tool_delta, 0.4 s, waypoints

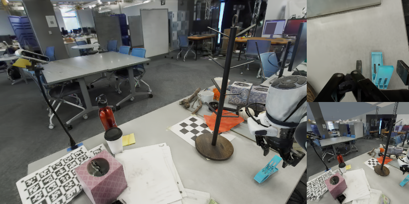R 431 478 402, 27 96 11, 45 -2 -89, 59. Camera 539, -3 46 89, 100 6 0

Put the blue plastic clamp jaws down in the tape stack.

R500507494503478499501
